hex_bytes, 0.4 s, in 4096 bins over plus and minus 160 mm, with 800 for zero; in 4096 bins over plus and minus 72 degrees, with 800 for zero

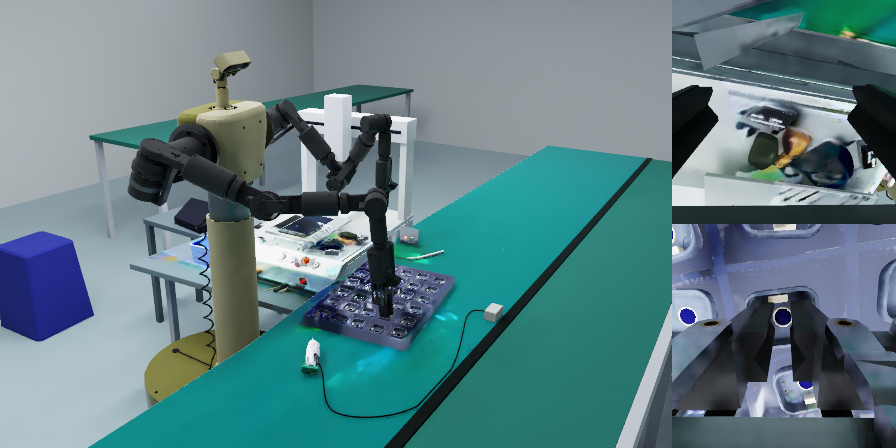R 143 829 1540, 11 99 -3, -57 4 -82, 10. L 174 741 2177, -1 100 1, -33 0 -94, 78. Camera 859, 0 34 94, 100 0 0

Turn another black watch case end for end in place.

80C80C7447FB7F9802B3A800800800800800800000
